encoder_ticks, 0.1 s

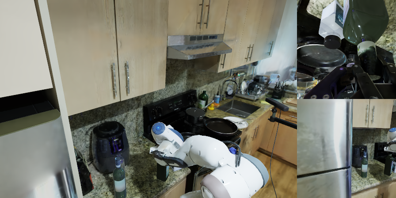R joints -28 -41 16 -158 -27 146 60, 418 -157 282, 35 -51 -78, 82 57 0, 31. Camera -249 560 1019, 70 -61 -38, -65 -76 0
1728,1585,2227,250,1735,3709,2735,31

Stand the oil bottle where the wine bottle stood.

1730,1591,2221,268,1736,3699,2727,1
